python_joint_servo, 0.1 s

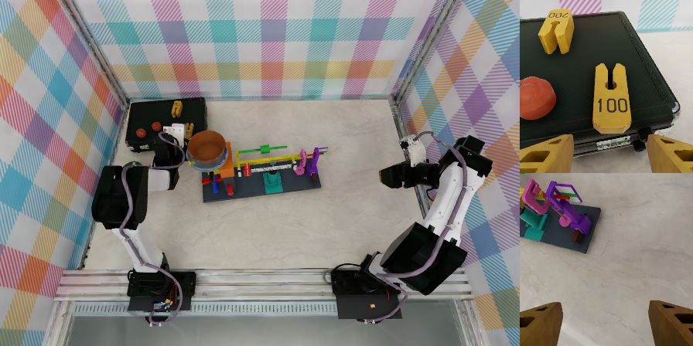R joints -37 76 72 -76 -43 -55, 262 -359 226, 52 46 -72, 43 -87 -24, 57. L joints -2 105 44 36 3 1, 481 278 84, 90 -8 -43, -9 -100 0, 48. Camera -163 1 960, 50 1 -87, -1 -100 -1
right.servo_j([-0.654, 1.322, 1.256, -1.323, -0.757, -0.954])
right.gripper.move(0.057)
left.servo_j([-0.043, 1.835, 0.773, 0.635, 0.049, 0.014])
left.gripper.move(0.048)

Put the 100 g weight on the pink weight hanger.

right.servo_j([-0.709, 1.341, 1.283, -1.420, -0.871, -1.107])
right.gripper.move(0.058)
left.servo_j([-0.044, 1.861, 0.795, 0.662, 0.049, 0.013])
